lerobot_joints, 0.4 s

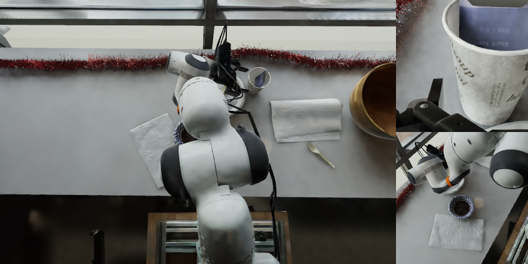R joints 11 47 -4 -91 -63 103 -41, 645 -127 74, -4 -91 -42, -100 4 0, 88. Camera 265 83 940, 19 0 -98, -1 -100 0
{"j1.pos": 11.4, "j2.pos": 46.9, "j3.pos": -3.7, "j4.pos": -91.2, "j5.pos": -63.4, "j6.pos": 103.1, "j7.pos": -40.8, "grip.pos": 100}

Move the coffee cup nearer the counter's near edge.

{"j1.pos": 10.2, "j2.pos": 46.8, "j3.pos": -5.2, "j4.pos": -93.1, "j5.pos": -64.6, "j6.pos": 106.3, "j7.pos": -40.2, "grip.pos": 100}
